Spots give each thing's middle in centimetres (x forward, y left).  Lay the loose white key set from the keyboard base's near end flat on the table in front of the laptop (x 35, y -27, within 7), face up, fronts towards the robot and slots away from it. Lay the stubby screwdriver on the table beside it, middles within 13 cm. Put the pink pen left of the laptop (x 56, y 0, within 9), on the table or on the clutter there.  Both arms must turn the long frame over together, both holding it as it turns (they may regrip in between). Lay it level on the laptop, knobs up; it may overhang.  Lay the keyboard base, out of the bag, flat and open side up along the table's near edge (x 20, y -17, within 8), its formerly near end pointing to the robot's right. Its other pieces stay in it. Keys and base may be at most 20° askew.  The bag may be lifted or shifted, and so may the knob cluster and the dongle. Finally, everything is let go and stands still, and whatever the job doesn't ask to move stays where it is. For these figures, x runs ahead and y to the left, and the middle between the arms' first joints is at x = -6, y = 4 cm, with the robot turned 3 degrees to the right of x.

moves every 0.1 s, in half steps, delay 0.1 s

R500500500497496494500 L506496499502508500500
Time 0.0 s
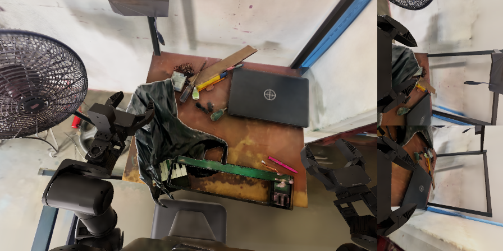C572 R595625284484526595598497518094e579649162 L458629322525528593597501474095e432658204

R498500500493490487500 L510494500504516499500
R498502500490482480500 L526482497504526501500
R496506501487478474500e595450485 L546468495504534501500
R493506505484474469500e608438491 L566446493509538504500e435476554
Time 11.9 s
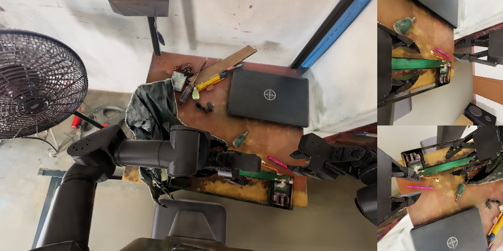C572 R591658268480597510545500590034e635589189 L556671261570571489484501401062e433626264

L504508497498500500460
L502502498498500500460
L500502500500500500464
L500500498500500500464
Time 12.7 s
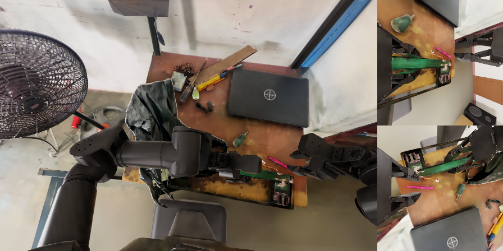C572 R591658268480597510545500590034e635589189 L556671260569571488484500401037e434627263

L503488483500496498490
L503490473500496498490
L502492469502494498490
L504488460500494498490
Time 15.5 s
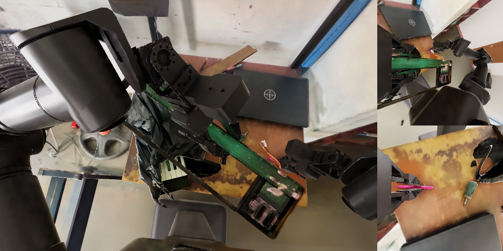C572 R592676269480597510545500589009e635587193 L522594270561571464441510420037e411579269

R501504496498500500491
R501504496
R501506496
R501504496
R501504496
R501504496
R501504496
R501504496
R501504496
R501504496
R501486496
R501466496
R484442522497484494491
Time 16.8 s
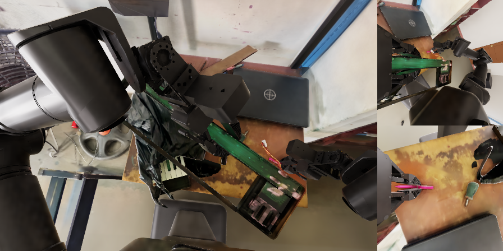C572 R592674267480598508545502589009e634584196 L522594270561571464441510420037e411579269

R472428542496470491491
R457438570495468487491
R441458583495472487491
R434472590497474484491
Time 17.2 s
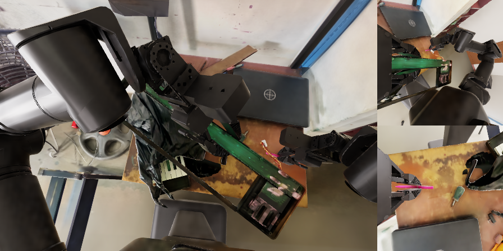C572 R583663278486599499526504597009e629570214 L522594270561571464441510420037e411579269

R432482589500478488491
R426486590502482489491
R426488588502488491492
R424490588503492493492
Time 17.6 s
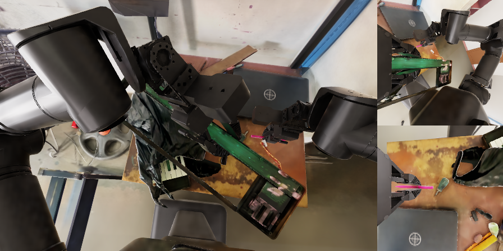C572 R569660296495600498514503599009e614559238 L522594270561571464441510420037e411579269

R424492588503494495492
R423492586506498497492
R421494587506500499492
R421496587506504501492
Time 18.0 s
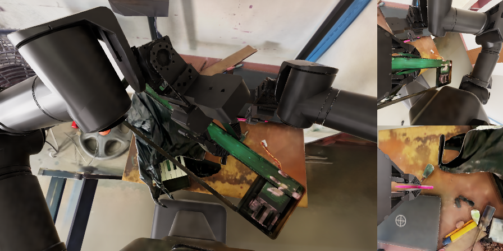C572 R554659313498600500512500599009e596560253 L522594270561571464441510420037e411579269

R419498587507508503492
R421504585505512507492
R421508585506516511492
R424520580505520515492
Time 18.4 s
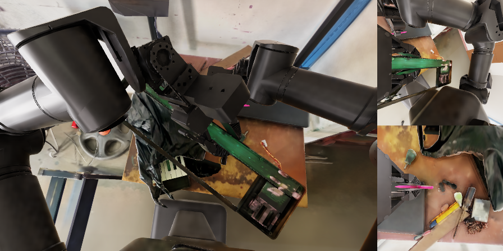C572 R538660331495600505520496598009e580567262 L522594270561571464441510420037e411579269

R424530578504524522492
R446544556500524522492e454576517
R464550536500520520492
R480546514499512515492
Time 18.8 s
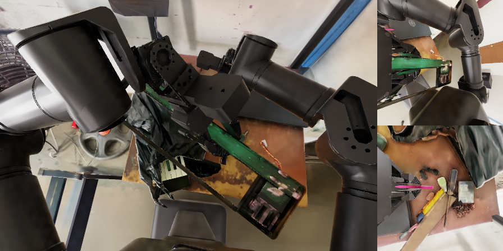C572 R528669343482598508536499593009e570579267 L522594270561571464441510420037e411579269

R489536504500504508492
R492526502
R494524499
R495518497500500500516
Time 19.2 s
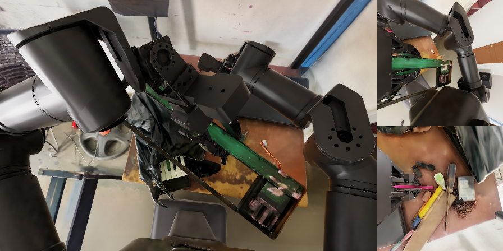C572 R527675343479597508538500592009e569585267 L522594270561571464441510420037e411579269

R495512497500500500516
R495504497500500500513
R496500499500500500505
R496498499
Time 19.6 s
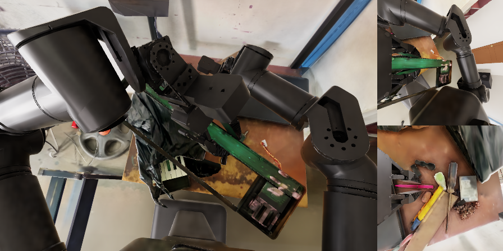C572 R527676343480598509538500592023e568586267 L522594270561571464441510420037e411579269

R494498499
R496498499
R496498501
hold
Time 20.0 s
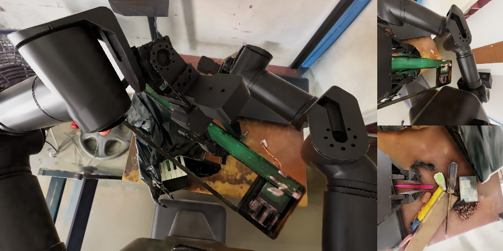C572 R526676343480598508538500592023e569585267 L522594270561571464441510420037e411579269

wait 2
R507482495
R515464491498500502500
R518442480493500507500
R518434468488500513500
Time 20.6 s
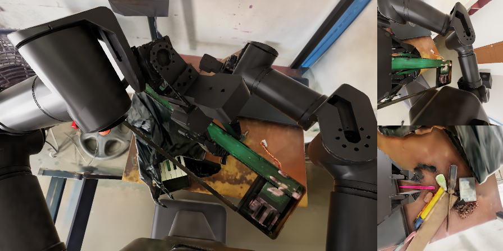C572 R529670340477597506538504592023e574582266 L522594270561571464441510420037e411579269

R514424448482502522540
R511420431473504530540
R505424424470504532537
R497432423468502533519
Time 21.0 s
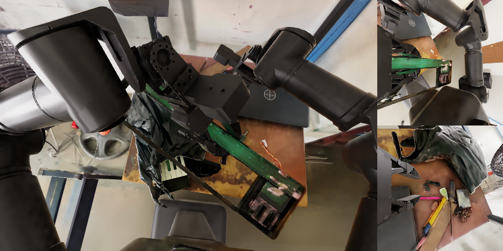C572 R531655327458590489537528588061e586575262 L522594270561571464441510420037e411579269

R492440420466502533509
R494444420463504532500
R495448422463504530500
R493450422463504530500
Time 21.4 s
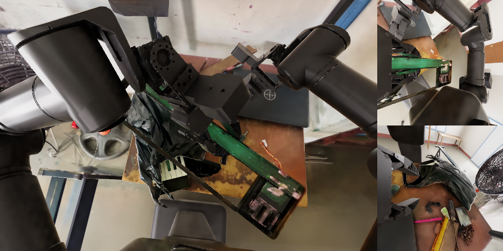C572 R529643310438572468529559576070e596574257 L522594270561571464441510420037e411579269

R491452422461506530500
R493454422461506528500
R493454424461506528500
R494456426461506528500
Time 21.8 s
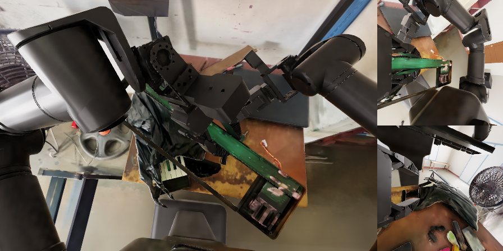C572 R527632294423545454516583554070e603577253 L522594270561571464441510420037e411579269

R492458430460506526500
R493456434458508527500
R495458442458508525500
R496462448458508525500
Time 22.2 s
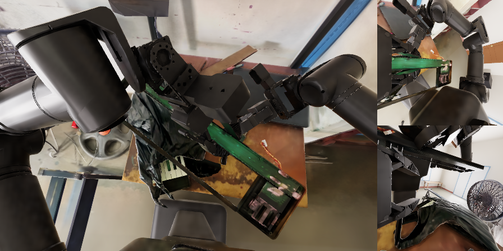C572 R525622281414514450501597526070e609581249 L522594270561571464441510420037e411579269

R493462454458508525500
R496468460458508523500
R496470468458506523500
R495474474456506523500
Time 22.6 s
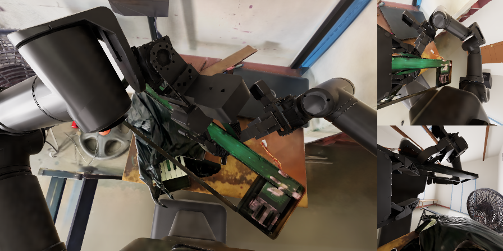C572 R524613273412483456483598496070e613587245 L522594270561571464441510420037e411579269

R492478481456504523500
R493482485455502521500
R490482490456502523500
R491484494456502525500
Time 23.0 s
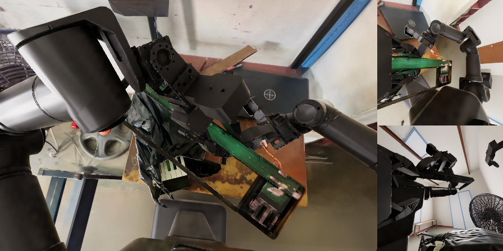C572 R522607271416455469465588467070e613592244 L522594270561571464441510420037e411579269

R489488498456500525500e485520509
R488490500456500525500e482520512
R484492503458498523500
R487494507458498525500
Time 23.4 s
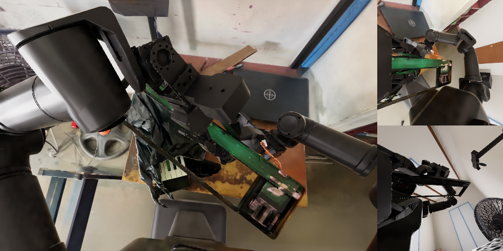C572 R520604272427433487450565443070e610598246 L522594270561571464441510420037e411579269

R485496509458496525500
R483496509456496525500
R484498511458496525500
R484500511458494525500e475552499
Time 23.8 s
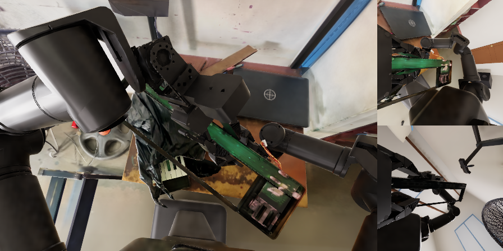C572 R517602275441420509442535427070e605605248 L522594270561571464441510420037e411579269

R486500511463496521500e478550494
R488500511469496520500
R483482509484496511500
R477468509
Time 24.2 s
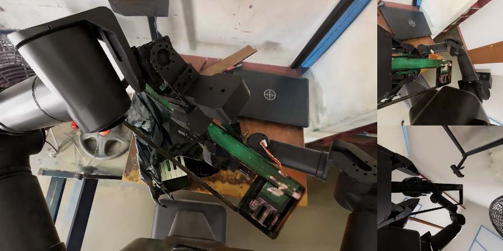C572 R514601277451416525441510420070e601610248 L522594270561571464441510420037e411579269

R475460509
R475460509e493476516
R479466506
R485474505
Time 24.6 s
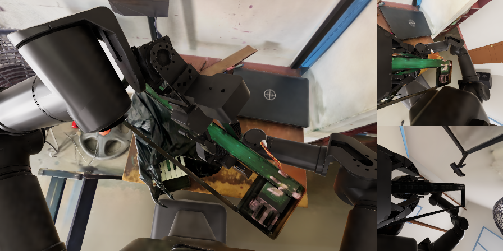C572 R510594280451416525441510420070e599607251 L522594270561571464441510420037e411579269

R488484502500500500460
R494492499500500500460
R496498499500500500460
R498500498500500498460
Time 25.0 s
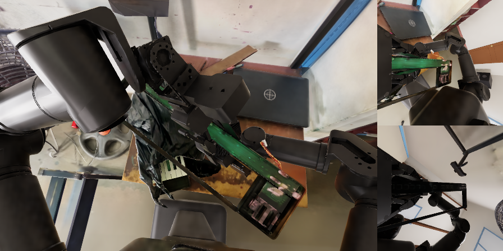C572 R508591280452416525441510420040e599605252 L522594270561571464441510420037e411579269

R498500500500500500464
R500500500500500500464
R500500500500500500464
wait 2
R506504501506502497490 L506506501506502497490
R511510502509504494490 L511512502509504494490
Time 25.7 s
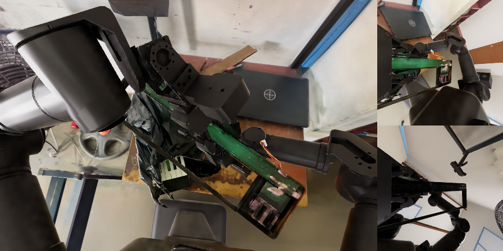C572 R508591280451416524440512421037e599605252 L523594270561571465440512421037e411580269

R519518504516506489490 L519518504514506489490
R524522506520508486490 L524524506518508486490
R530526506525510483490 L530528506523508483490
R534528508529510480490 L532532506527510480490
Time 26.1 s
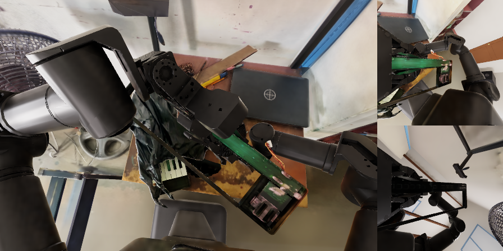C572 R513595282445418516438528427037e603604250 L527598271566569471438528427037e410584269

R534530508530510478490 L534532506530510478490
R534528508530508476490 L534530506530508476490
R532524506531508473490 L532526506528508476490
R530522506531508473490 L530524506528508476490
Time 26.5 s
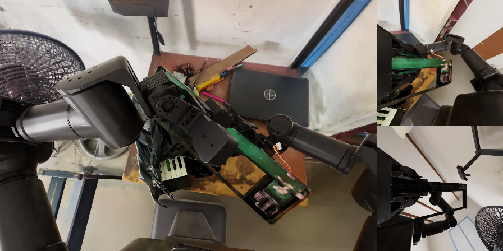C572 R521600283432427503440553440037e608601247 L535603272576562481441554440037e408592267

R527520503531506473490 L527522505528506476490
R525518501531504473490 L527520503528504474490
R523516502531504471490e515458495 L525516503528504474490e491548483
R523514502531502471490e515454495 L524514506528502474490e493546483
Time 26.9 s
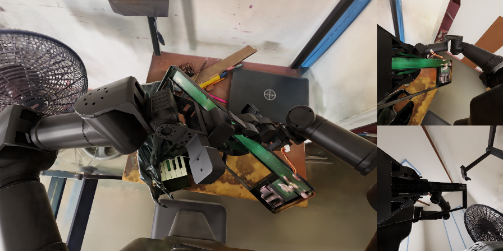C572 R526604284419441492450575456037e612595244 L540607273586550491451576457037e406599264

R520510500529500472490 L523510504527502472490
R518510500529502472490 L521510504528502474490
R518508500529500472490 L521508502528500474490
R518504498531498471490 L521504502526500475490
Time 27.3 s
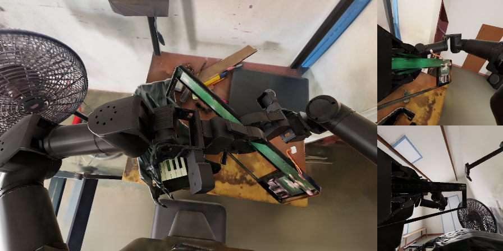C572 R530605285410459483464589472037e615588243 L545608274593536498465590474037e405606262

R516502497531498471490 L519502502528500474490
R514502497531498473490 L516502501528498474490
R511500496529496474490e506450489 L515500501528498474490
R511496496529496474490e506446489 L515496501528496474490
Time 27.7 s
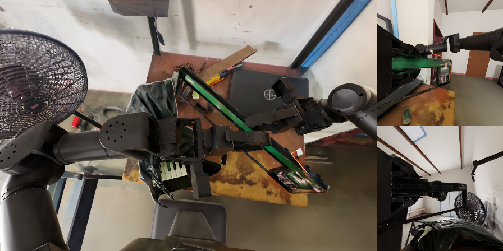C572 R534606285404485475485599495037e617580240 L549607275599514505486599497037e405612259

R511494494531496473490 L514492499528496474490
R509492494531494473490 L514492499528496476490
R507490496531494473490 L513490502528494476490
R507490495531492473490 L510488500528494476490
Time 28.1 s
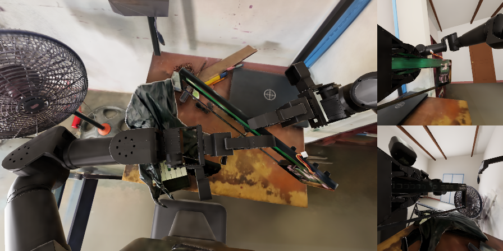C572 R536604284405509471504598518037e619571237 L552605275599494509504598519036e406617257

R507488493530492476490 L510488498528494476490
R507488493532492475490 L510486498528492476490e520536488
R507484493532492477490 L510484498530492478490
R505482493532490477490e500456480 L508482498530492478490
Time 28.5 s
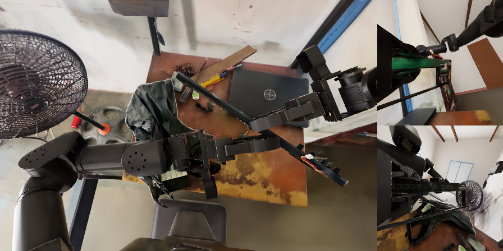C572 R537601283410532471519590540037e619564233 L553601275596475511519589541036e409623256

R503480493533490479490e498456478 L506480499531492480490
R502482491533490479490 L506480497531490480490
R502480491533490479490 L504478497531490480490
R502478491533488481490 L504476497531490482490
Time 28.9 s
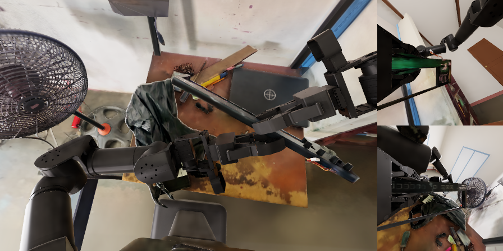C572 R538597282418551475528574561037e620557229 L554596275590458509528573562036e414628255

R500476492535488481490 L504474499531488482490
R500476492535488483490 L502474500533488481490
R498474492535486483490 L500472498533488483490
R498472490536486485490 L500472498534488485490
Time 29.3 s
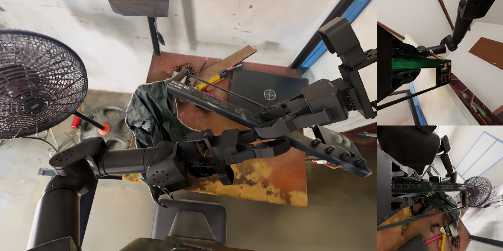C572 R538593280428567482529553580037e620552225 L555591275584446504529552580036e420631255

R496470491536486487490 L500470498534488485490
R496470491536486487490 L498468498534486485490
R494468491537486489490e504480469 L496466499532486488490
R494468491535486489490 L496466499533486490490
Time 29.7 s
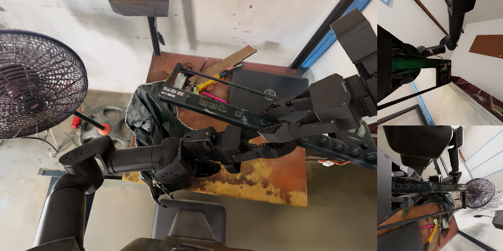C572 R537588279435576492526531591037e621550221 L554586274579439498525530592036e424632256

R496472493529488492490 L498472498527488491490
R497478494525490493490 L498476498523490493490
R497484496518492497490 L498484500517494495490
R498488498512494498490 L498486500512496498490
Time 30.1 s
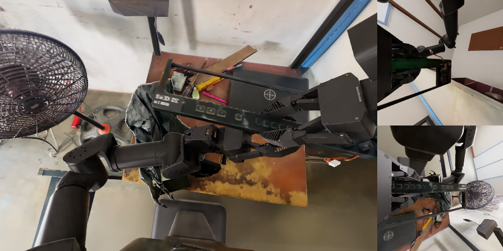C572 R536583277440580503519510598037e622548216 L554580274576435492519510598036e427631258

R498492498506496499490 L498492498506498499528
R498494498 L498494498504498497528e503506495
L500496498502500498526e503508495
L500502502500500500511
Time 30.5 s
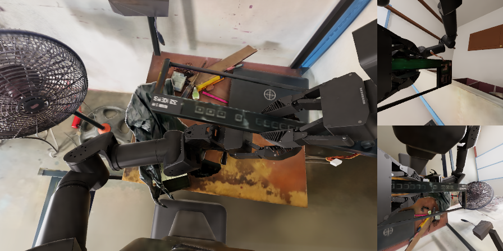C572 R536582277440580504518508598037e622547215 L554579273575434490518506598061e427631258

hold
hold
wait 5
R506486499 L504514497501500504500
R510472498 L506528497502500510500
